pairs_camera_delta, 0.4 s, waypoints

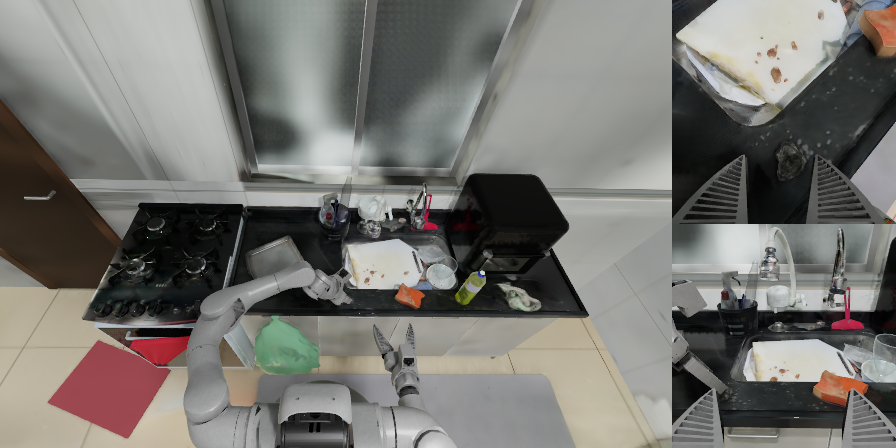R 203 371 1100, -3 -49 87, 100 0 4, 119. L 33 307 1320, 28 32 90, 71 56 -42, 63. Camera 1268, 3 -63 -77

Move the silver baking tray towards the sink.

L: position x=-1 y=+1 z=-6 rotation rx=-0.7 ry=+0.2 rz=-0.1 grip=+2
